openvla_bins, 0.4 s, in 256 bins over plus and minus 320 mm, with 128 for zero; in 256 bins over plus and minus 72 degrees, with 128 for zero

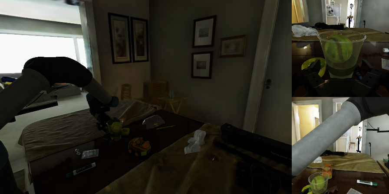R -204 198 888, 65 35 -67, -75 18 -63, 85. Camera 477, -2 -96 -26

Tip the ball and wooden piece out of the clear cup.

134 130 122 128 128 128 255
